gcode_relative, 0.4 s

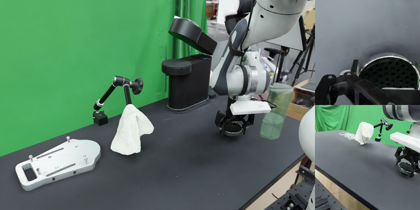R 455 -249 26, 1 0 -100, 48 88 0, 81. Camera -80 487 596, 73 -51 -46, -57 -82 0

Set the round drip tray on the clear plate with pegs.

G91 G1 X-3.2 Y2.3 Z30.3 A0.0 B0.0 C0.0 S41.7
